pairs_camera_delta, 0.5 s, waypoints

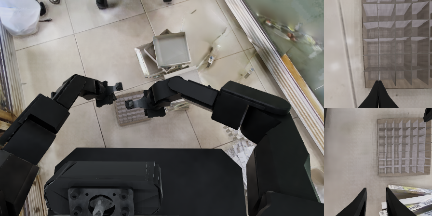R -56 12 813, -33 35 88, -20 -93 29, 25. L -219 -41 949, 39 21 90, 20 93 -30, 0. Camera 934, 0 -30 -95

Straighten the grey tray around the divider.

R: position x=+0 y=+0 z=+0 rotation rx=+0.0 ry=-0.1 rz=-0.1 grip=+2 | L: position x=+0 y=+0 z=+1 rotation rx=+0.1 ry=-0.2 rz=-0.4 grip=+9
